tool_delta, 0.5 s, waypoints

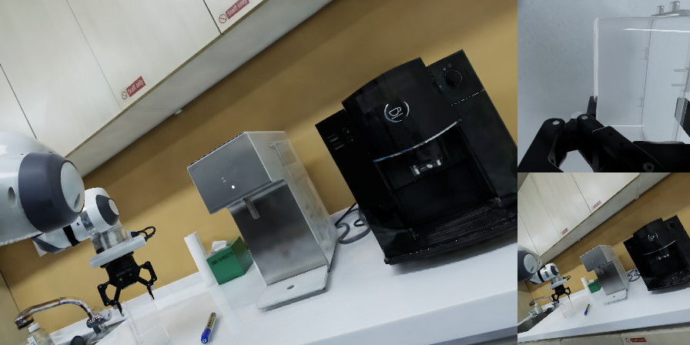R -450 151 826, -4 100 -4, -90 -5 -44, 77. Camera 272, 2 -3 100, 89 46 0

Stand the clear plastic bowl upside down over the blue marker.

R552468468548512517460
